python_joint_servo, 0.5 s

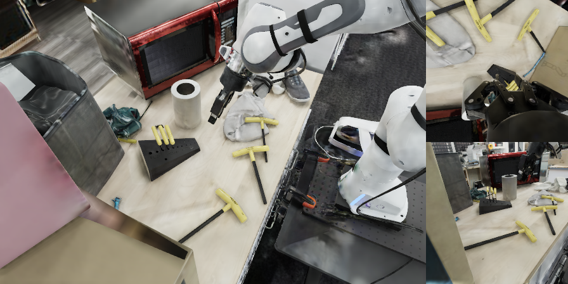R joints 6 -11 -1 -143 38 143 -26, 503 101 167, 24 40 -89, -8 92 39, 45. Camera 246 659 824, 26 -56 -79, -90 -43 0
arm.servo_j([0.113, -0.188, -0.024, -2.501, 0.660, 2.500, -0.455])
arm.gripper.move(0.045)

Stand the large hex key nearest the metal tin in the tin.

arm.servo_j([-0.004, -0.104, -0.013, -2.391, 0.478, 2.046, 0.245])
